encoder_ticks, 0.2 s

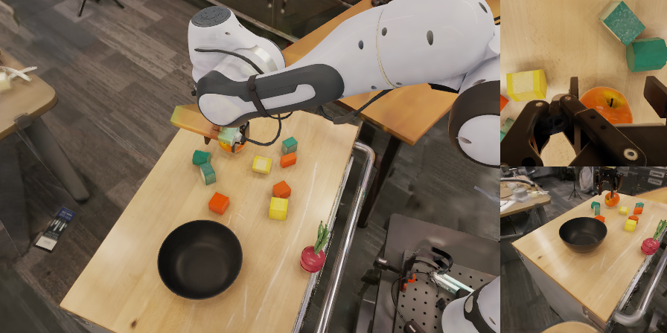R joints -17 27 5 -96 -3 123 80, 657 -150 82, 0 0 -100, 100 -1 0, 66. Camera 371 396 817, 22 -56 -80, -93 -36 0
1855,2352,2102,961,2011,3445,2953,66

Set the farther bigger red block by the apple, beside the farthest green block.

1888,2286,2110,862,2013,3477,3018,56
